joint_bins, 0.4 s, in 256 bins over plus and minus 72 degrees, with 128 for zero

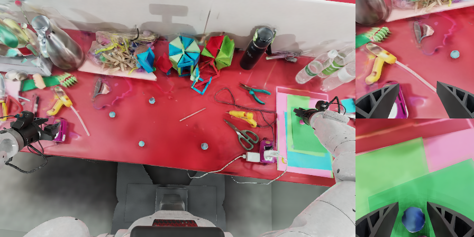R joints -16 -33 -50 -45 132 13 5, 460 -600 18, 46 -19 -87, -38 -93 0, 35. L joints 47 21 -11 -111 -80 16 -13, 336 460 193, 55 -15 -82, -27 -96 -1, 58. Camera 154 10 967, 27 -2 -96, 3 -100 3

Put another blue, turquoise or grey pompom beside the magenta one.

132 131 127 124 126 129 126 106 128 128 128 128 128 128 128 165
